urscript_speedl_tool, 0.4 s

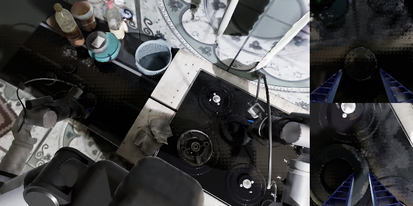R 383 942 219, -32 86 40, 78 0 62, 34. L -326 1041 341, 41 77 49, 76 0 -65, 82. Camera 959, 0 95 31, 100 0 0

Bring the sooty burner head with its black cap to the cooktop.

speedl(in_tool([0.067, -0.041, -0.100, -0.07, -0.01, 0.11]), a=5) # right
rq_move(205) # right
speedl(in_tool([-0.003, 0.001, 0.002, 0.00, 0.01, 0.00]), a=5) # left
rq_move(138) # left
